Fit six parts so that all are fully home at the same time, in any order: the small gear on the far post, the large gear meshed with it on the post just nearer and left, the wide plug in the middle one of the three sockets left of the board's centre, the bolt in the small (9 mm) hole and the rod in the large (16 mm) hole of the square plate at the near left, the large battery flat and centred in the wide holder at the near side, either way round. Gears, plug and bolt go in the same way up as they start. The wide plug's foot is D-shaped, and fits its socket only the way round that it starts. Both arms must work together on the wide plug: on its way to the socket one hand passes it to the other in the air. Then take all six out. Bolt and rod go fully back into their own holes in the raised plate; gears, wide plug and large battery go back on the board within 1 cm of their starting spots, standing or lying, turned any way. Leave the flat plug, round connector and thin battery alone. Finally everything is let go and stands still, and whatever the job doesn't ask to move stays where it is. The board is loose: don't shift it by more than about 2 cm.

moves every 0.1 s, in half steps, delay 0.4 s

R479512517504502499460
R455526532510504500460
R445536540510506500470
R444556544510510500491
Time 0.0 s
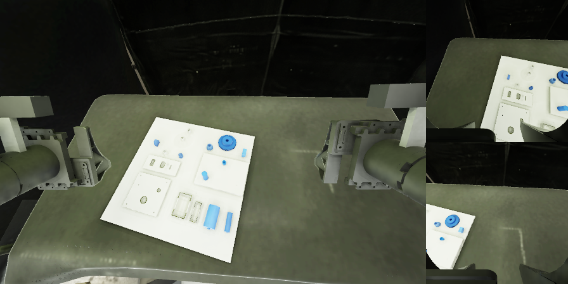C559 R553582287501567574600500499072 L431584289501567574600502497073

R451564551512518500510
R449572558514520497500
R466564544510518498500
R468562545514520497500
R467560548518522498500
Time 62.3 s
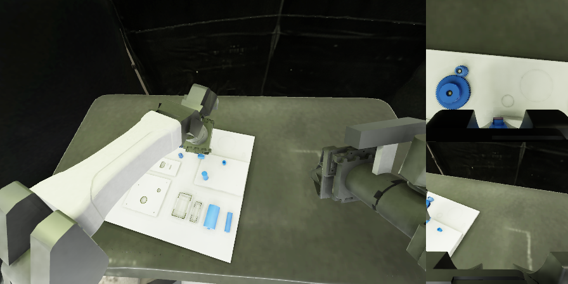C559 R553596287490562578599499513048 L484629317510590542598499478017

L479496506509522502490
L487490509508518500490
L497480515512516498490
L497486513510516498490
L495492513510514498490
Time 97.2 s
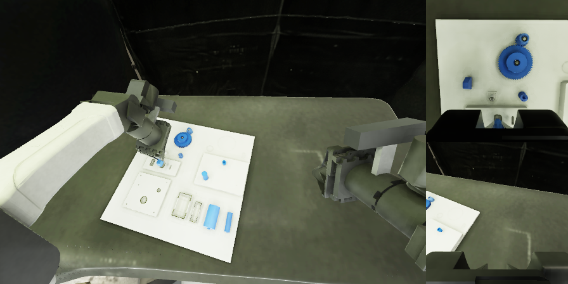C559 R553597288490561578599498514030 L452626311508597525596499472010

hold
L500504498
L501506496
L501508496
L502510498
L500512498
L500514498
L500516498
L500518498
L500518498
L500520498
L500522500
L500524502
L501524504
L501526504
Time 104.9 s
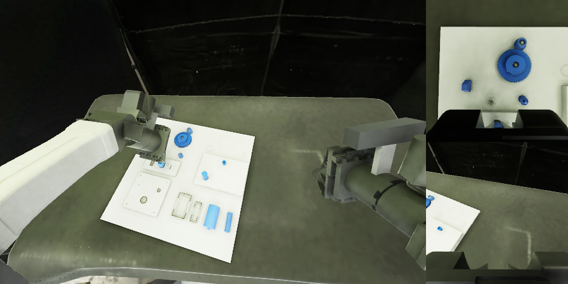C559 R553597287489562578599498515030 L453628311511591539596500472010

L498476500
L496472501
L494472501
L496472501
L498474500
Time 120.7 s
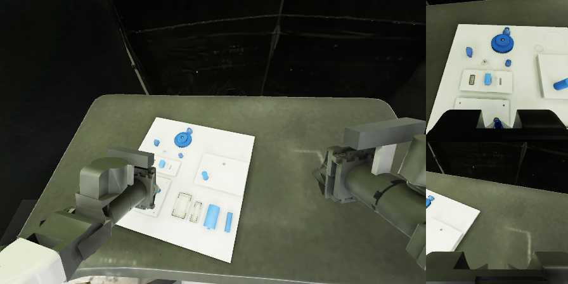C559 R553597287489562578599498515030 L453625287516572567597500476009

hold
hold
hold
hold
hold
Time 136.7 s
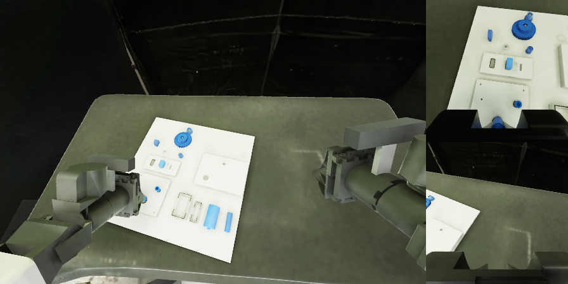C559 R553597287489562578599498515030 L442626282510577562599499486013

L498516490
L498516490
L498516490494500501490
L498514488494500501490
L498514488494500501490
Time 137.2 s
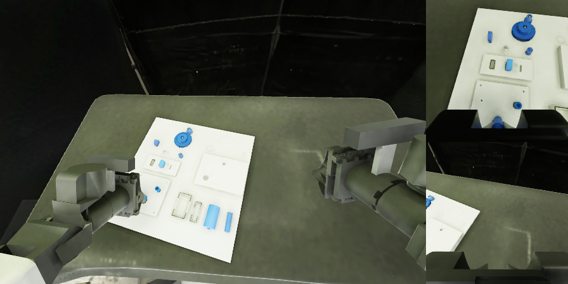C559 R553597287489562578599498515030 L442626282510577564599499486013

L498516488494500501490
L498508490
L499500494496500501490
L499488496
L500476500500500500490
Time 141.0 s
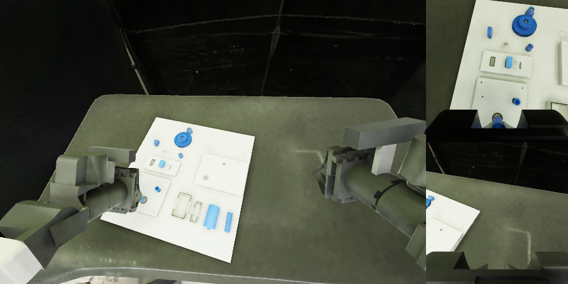C559 R553597287489562578599498515030 L442623281509583554599499485013

L499504496
L499504496
L499504496
L500504498
L500504498
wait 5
L498504500
L498506500
L498508500
L499506504
L500504508
L500502510
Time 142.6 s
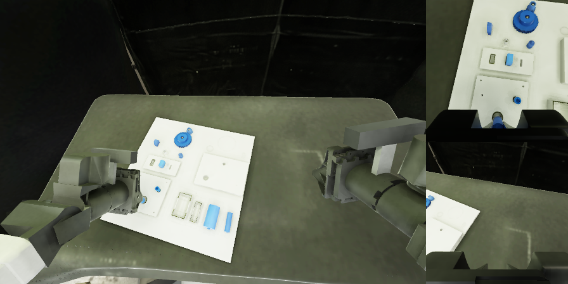C559 R553597287489562578599498515030 L442624280508584553599499485013

L500502512
L500502512
L500504512
L500506510
L500506510
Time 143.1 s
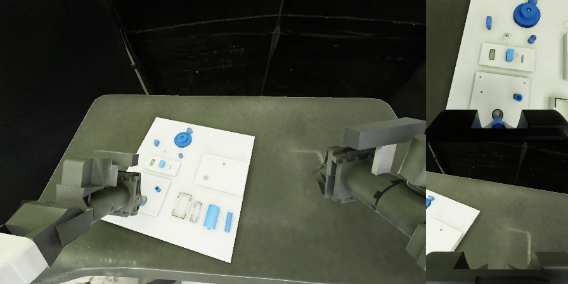C559 R553597287489562578599498515030 L442626279508585551599499485013

L500508510
L500508510
L500510510
L500510510
L500510510504498499490
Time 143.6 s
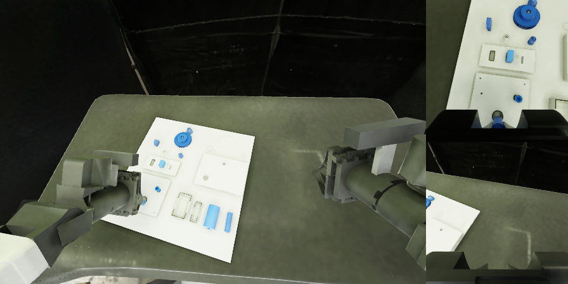C559 R553597287489562578599498515030 L442626279508585552599499485013

L500510508508498498490
L499510506512498498490
L500510502514500497490
L500502498514500497490
L500496498512500498490
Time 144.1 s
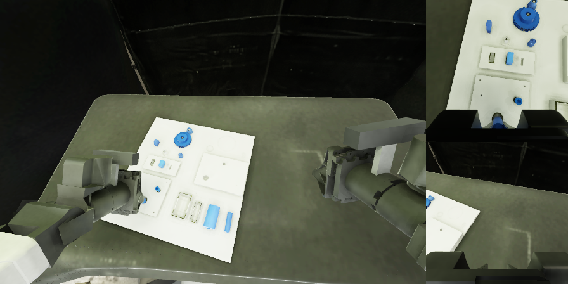C559 R553597287489562578599498515030 L442626280509584554599499485013

L500496500508500498490
L500496500
L500496500
L500496500
L500496500
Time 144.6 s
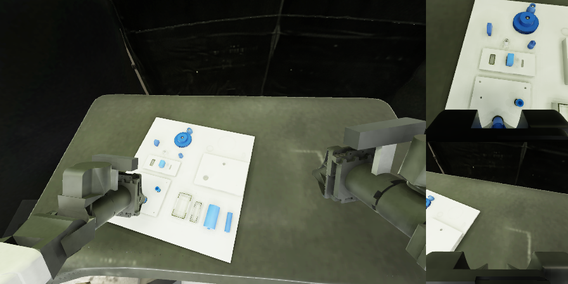C559 R553597287489562578599498515030 L442628281509580559599500485013

L500496500
L500496500
L500496500
L500496500
L500496500
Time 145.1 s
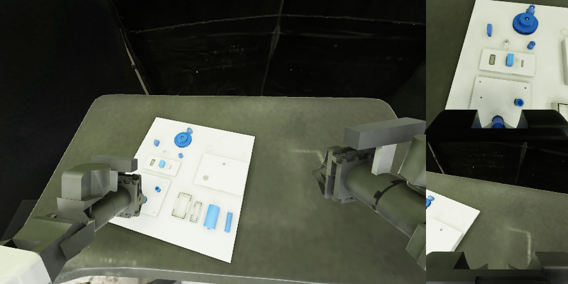C559 R553597287489562578599498515030 L442628281509579560599500485013

L500496500
L500496500
hold
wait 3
L500498500498500500519
L500498500500500500519
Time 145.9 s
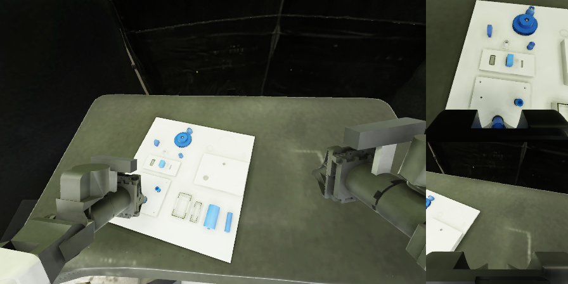C559 R553597287489562578599498515030 L442628281509579561599500485013

L500498500498500500518
hold
L500496502
L501496504
L501460506
L501426506
L502414510
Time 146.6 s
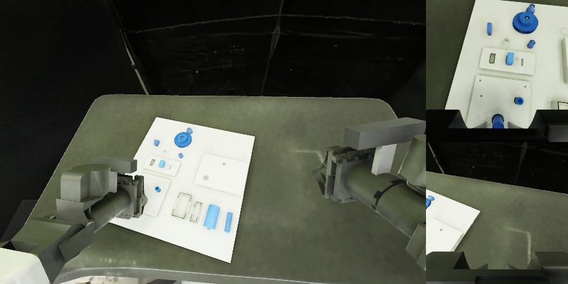C559 R553597287489562578599498515030 L442628280509580560599499485033

L502424508506500499500
L529454490504502497515
L554476473500504498515
L556484476500502498508
L571484479505502497500
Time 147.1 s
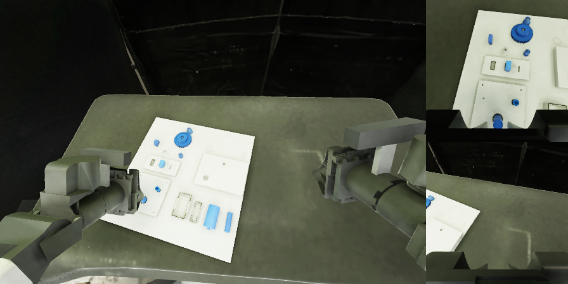C559 R553597287489562578599498515030 L442618282510578561599499485032

L570486484512498498500
L576486484514498497500
L580492483517498494500
L579500486517496494500
L575504489519496494500
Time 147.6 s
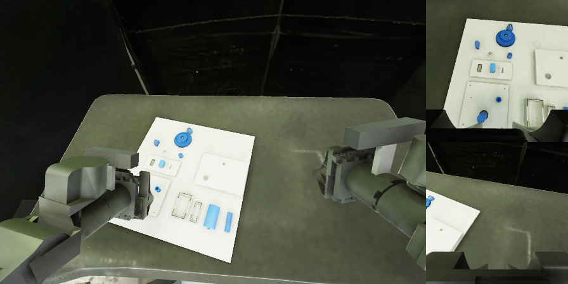C559 R553597287489562578599498515030 L451614278514577562598499480048

L580502494523496491500
L583504497525494491500
L581504498524494489500
L584512499522494489500
L578522500518494490500
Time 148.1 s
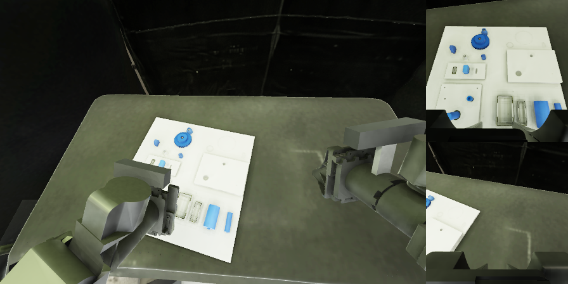C559 R553597287489562578599498515030 L466613272518574565596500474048

L571528500517494492500
L558524502515494493500
L544526505513492491500
L532528508511492492500
L526534505509494494500
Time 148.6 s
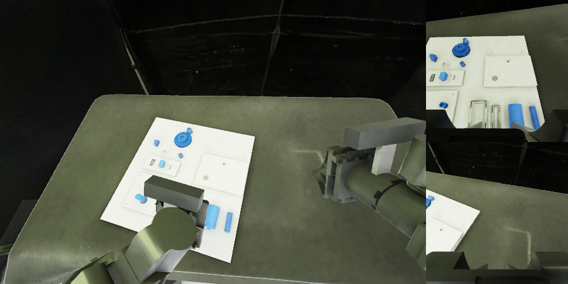C559 R553597287489562578599498515030 L483614269523565572595500470048

L523532503507496494500
L525528501507498494500
L525526503507498494500
L525526501507498494500
L522528499505498495500
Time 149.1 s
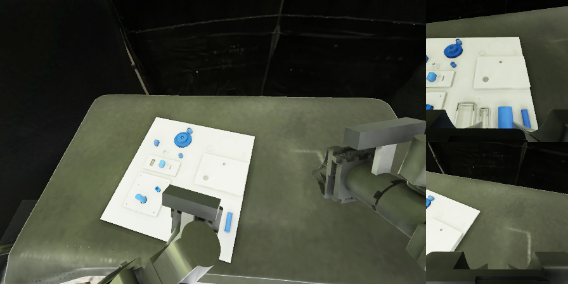C559 R553597287489562578599498515030 L488618268523562575596501471048

L518524498505498495500
L516518499505498495500
L514514499505496495500
L512514500503496495500
L510516500
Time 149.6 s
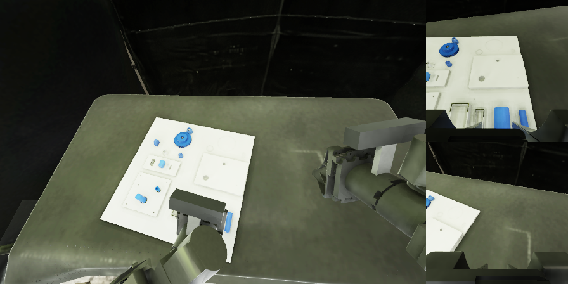C559 R553597287489562578599498515030 L490621268523560576595501470048

L510516500
L508514498
L506506499
L504498501
L503498504
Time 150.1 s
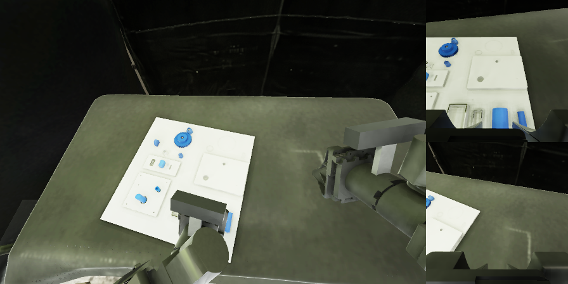C559 R553597287489562578599498515030 L491621268523559577596500471048

hold
hold
hold
hold
L498510498
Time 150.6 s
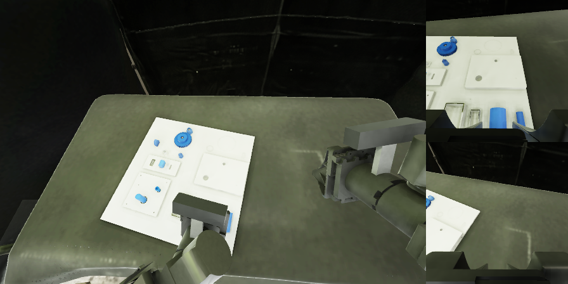C559 R553597287489562578599498515030 L492622268524558578596499472048

L500516498
L500520498
L500520498
L502516500
L504514501
L506508501
L504502501
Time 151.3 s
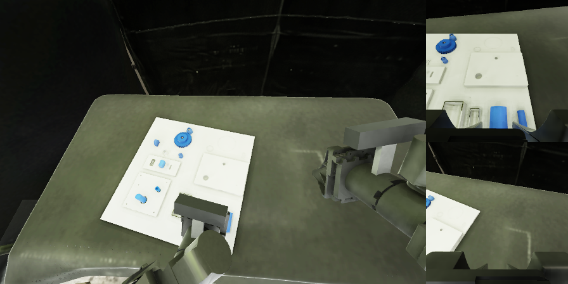C559 R553597287489562578599498515030 L492625268523559578596500472048

L504498501
L504498501
hold
hold
hold
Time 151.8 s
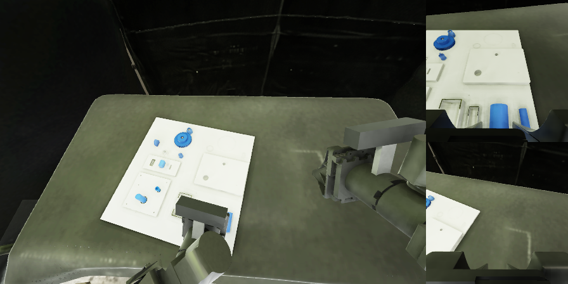C559 R553597287489562578599498515030 L492628268523559578596500472048

hold
L500500500500502500460
L500500500500502500460
L500500500500502500466
L500500500500502500473
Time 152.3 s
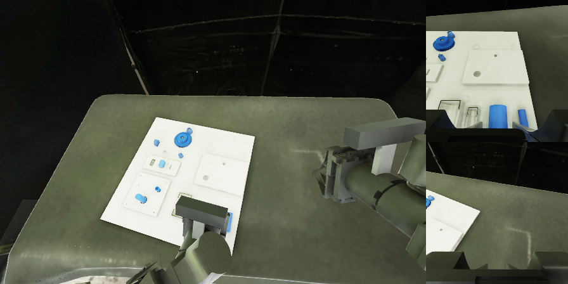C559 R553597287489562578599498515030 L492628268523558578596499472048

L500500500500502500473
L500500500500502500473
L500486500
L500472500
L500468500
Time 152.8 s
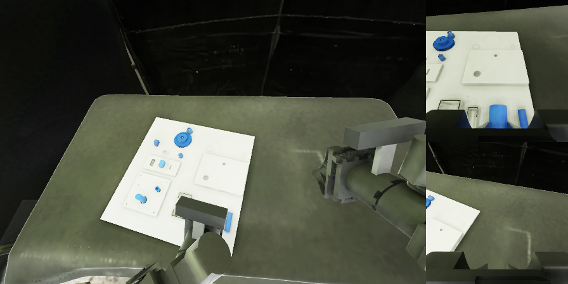C559 R553597287489562578599498515030 L492628268524558578596499472027

L500462500
L483442508
L469422517502500500490
L450414527
L433420534
L438442527
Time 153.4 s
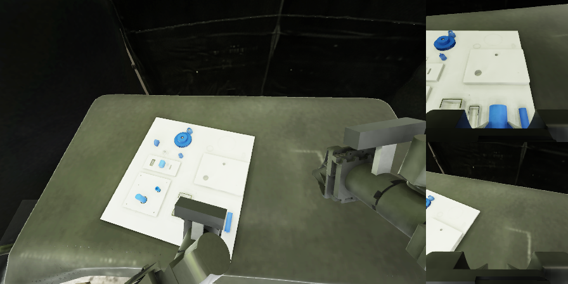C559 R553597287489562578599498515030 L491627267523559578596500472027

L439466519497506505490
L446480513495508505490
L445486511495508503490
L454492505496508503490
L471508496495508503490
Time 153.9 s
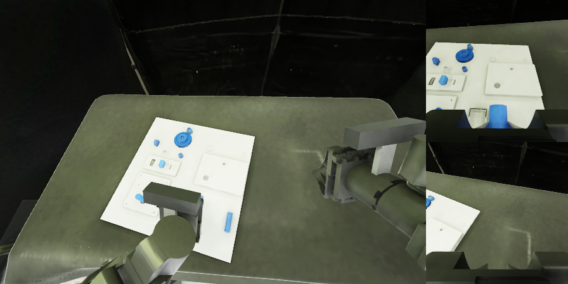C559 R553597287489562578599498515030 L481616273522556580597498475027

L485522489495508503490
L494524489496508503490
L495518497
L499510504
L502506510
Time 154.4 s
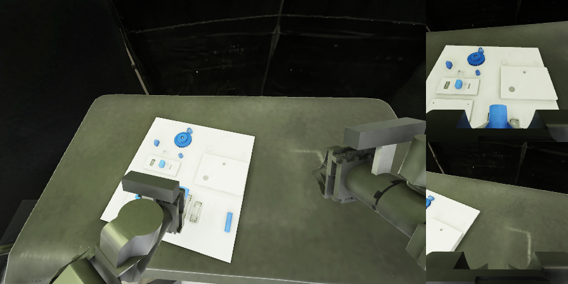C559 R553597287489562578599498515030 L473614277521556580597499475027

L500508510
L500510508
L500506508
L500500508
L502494508
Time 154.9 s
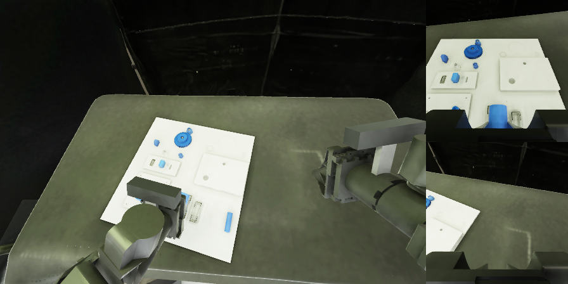C559 R553597287489562578599498515030 L472620275523559578596500472027

L499494506
L499496506
L499496506
L499496504
hold
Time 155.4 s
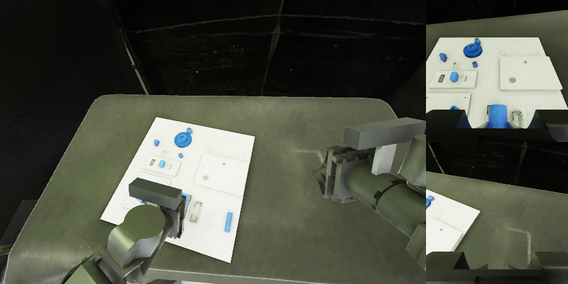C559 R553597287489562578599498515030 L472622275523559578596500472027

hold
hold
hold
L500500502
L498504502
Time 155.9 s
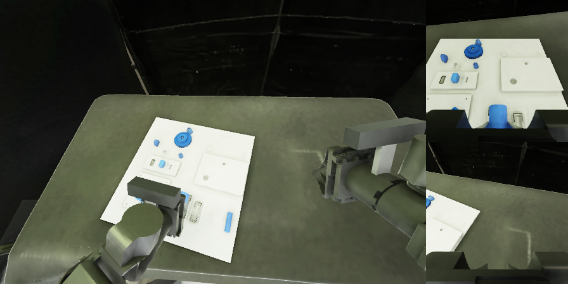C559 R553597287489562578599498515030 L471621276523558578596500472027

L498506502
L498508500
L500512498
L500512498
L500514498
L500512498
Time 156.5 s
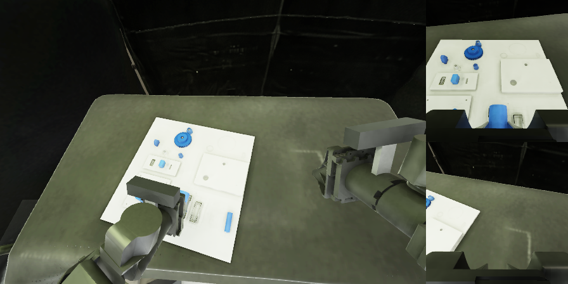C559 R553597287489562578599498515030 L471621276524557579596499472027

L500512498
L500512498
L500512498
L500514498
L500516498
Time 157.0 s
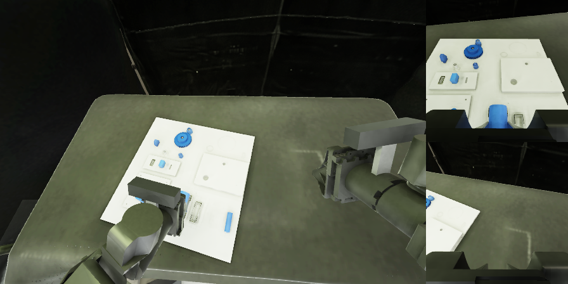C559 R553597287489562578599498515030 L471622276524557579596499472027

L500518498
L500522498
L500528498
L500530498
L500534498
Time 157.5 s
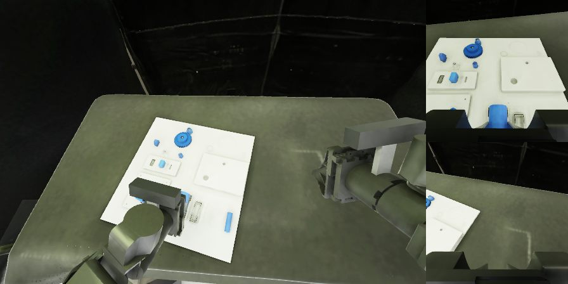C559 R553597287489562578599498515030 L471623276524557579596499472027

L500534498
L500530498
L500520500
hold
hold
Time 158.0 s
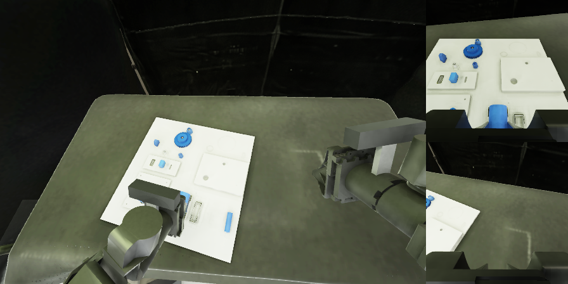C559 R553597287489562578599498515030 L471624276524556579596499471027

hold
L500502498500498500521
L500500498500498500521
L500500498500498500521
hold
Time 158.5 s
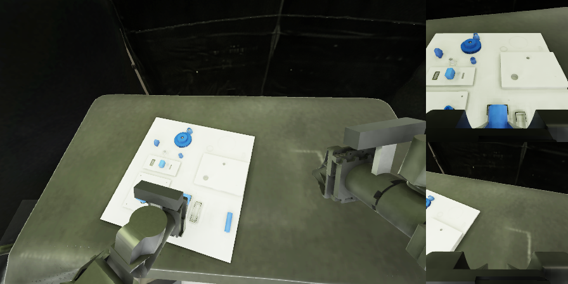C559 R553597287489562578599498515030 L471628276524558578596500471027

hold
hold
hold
L498478500
L496456501
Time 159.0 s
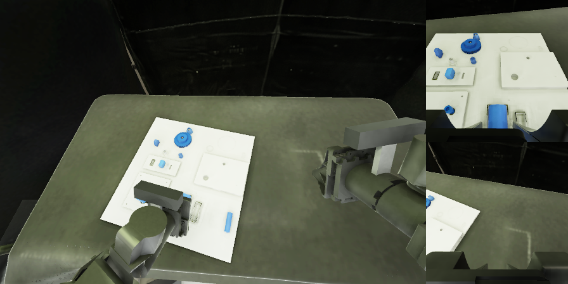C559 R553597287489562578599498515030 L471628276524558578596499471049

L498450500
L500444502
L475446507494498501500
L444450507485494505500
L440458506483496506500
L435464503477498507500
L436476495471502508500
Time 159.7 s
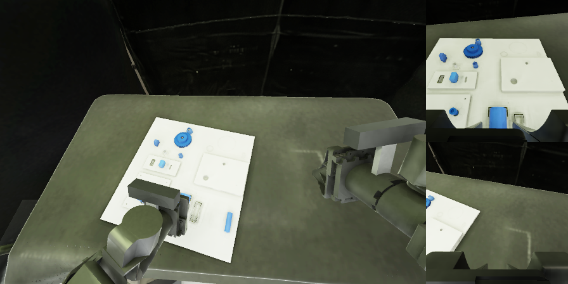C559 R553597287489562578599498515030 L471622276524557579596499472049

L425478493465500509500
L421484494465500509500
L423496491465502507500
L424512489463504508500
L452538483468508504500
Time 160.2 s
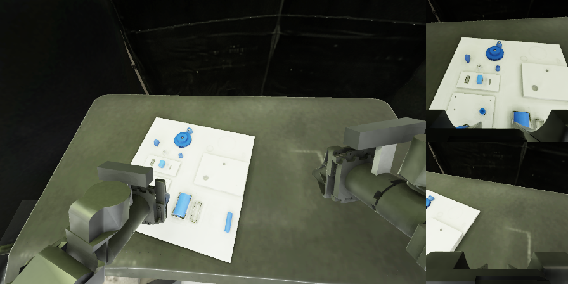C559 R553597287489562578599498515030 L457615281514563576598499483049

L482548483478512502500
L503550485486514501500
L505552487489512498500
L507546494494510499500
L507532503498508498483
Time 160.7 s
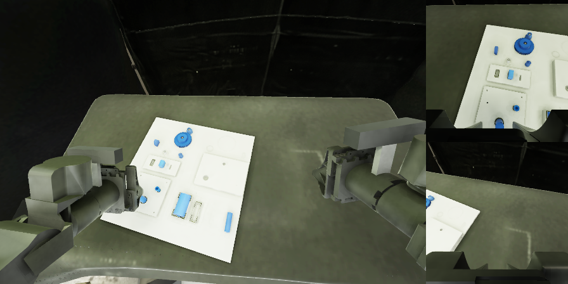C559 R553597287489562578599498515030 L441615283506574567600500491049

L506522509502506498483
L506518511504506497494
L508520509502506498505
L507520507500506498500
L507520505500506498500
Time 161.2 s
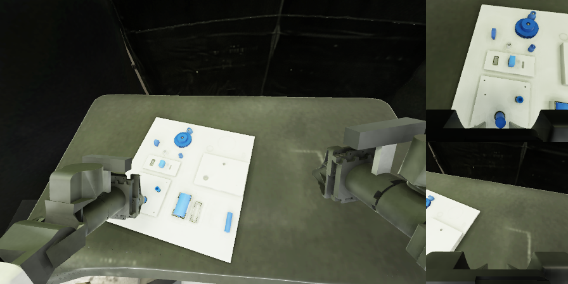C559 R553597287489562578599498515030 L441624280507579561599500488032

L507514505500506498500
L507510503500506498500
L507506505500506498500
L507504503500506498500
L506506501500506498500
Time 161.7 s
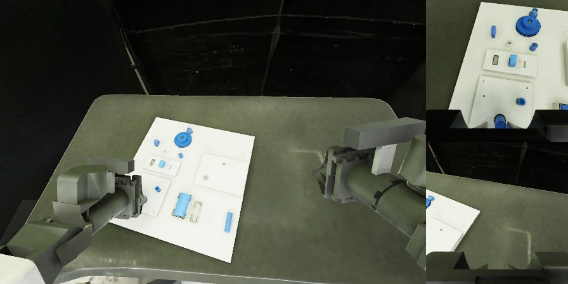C559 R553597287489562578599498515030 L441627280507578562599500488032

L506506501500506498500
L504506501500506498500
L504504499
hold
hold
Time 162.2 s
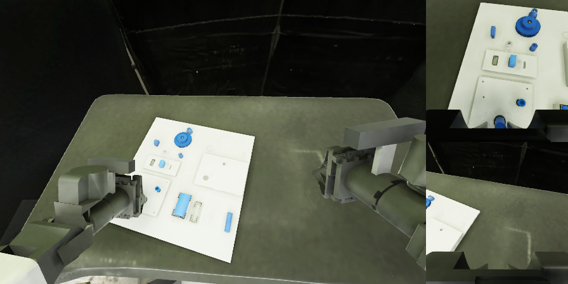C559 R553597287489562578599498515030 L441628281508578562599500487032

hold
hold
hold
hold
hold
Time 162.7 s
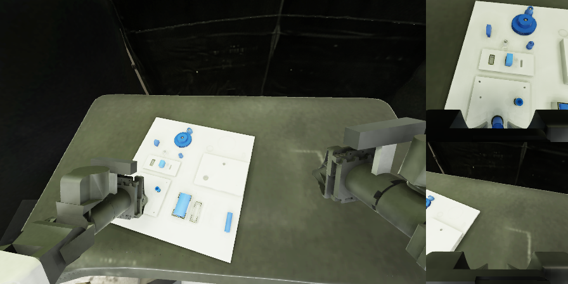C559 R553597287489562578599498515030 L442629281510578562599499484032

L498498500500500500468
L498498500500500500468
L498498500500500500482
L498498500500498502487
L498498500500498502487
L498498502500500502487
L500480500
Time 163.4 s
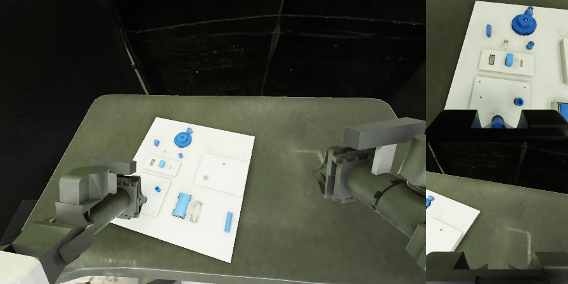C559 R553597287489562578599498515030 L442629281511578562599499484013

L500460500
L500452500
L500448500
L524438505500504500490
L547430511496508501490
L571432518496514501490
L586448519492518502490
L578476511487514505490
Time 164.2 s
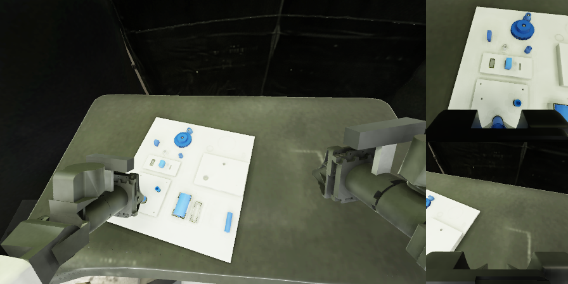C559 R553597287489562578599498515030 L442625281511578562599499484013

L573494506481514506490
L575494507483516508490
L574490511487518507490
L579490514489520506490
L579494516489520506490
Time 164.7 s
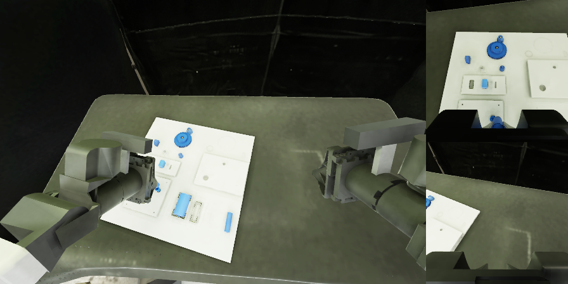C559 R553597287489562578599498515030 L456614287519577561596499472013

L577496515489520506490
L580506514489520506490
L575512509489520506490
L569514508489518504490
L553512501491516504490
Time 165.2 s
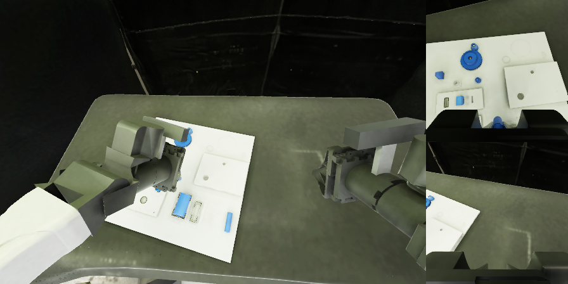C559 R553597287489562578599498515030 L472613292525580554591499459013

L534518497493512504490
L525522493495508503490
L521526492494508501490
L521526494496506501490
L521526494496506501490
